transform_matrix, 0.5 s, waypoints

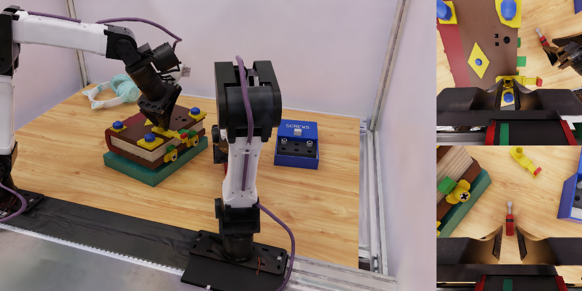R 295 -194 43, 75 28 -60, 35 -94 0, 32. L 252 -29 149, 50 -15 -85, -30 -95 -1, 23. Camera -556 -440 623, 81 26 -52, 30 -95 0
right matrix: 0.563 0.349 0.749 0.295 0.212 -0.937 0.278 -0.194 0.799 0.002 -0.601 0.043; gripper: 0.032
left matrix: 0.809 -0.302 0.504 0.252 -0.260 -0.953 -0.154 -0.029 0.527 -0.007 -0.850 0.149; gripper: 0.023

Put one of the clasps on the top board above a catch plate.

right matrix: 0.562 0.349 0.750 0.295 0.212 -0.937 0.278 -0.194 0.800 0.003 -0.600 0.043; gripper: 0.033
left matrix: 0.810 -0.301 0.503 0.252 -0.263 -0.953 -0.148 -0.027 0.524 -0.013 -0.852 0.145; gripper: 0.000
